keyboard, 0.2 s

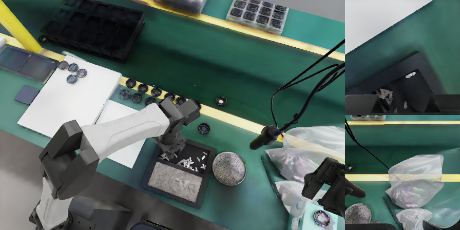R 349 535 61, 27 67 69, 93 0 -37, 73. L 6 740 183, -5 100 -2, 78 5 62, 20. Camera 762, 0 91 41, 100 0 0

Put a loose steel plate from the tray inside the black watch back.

L> f5
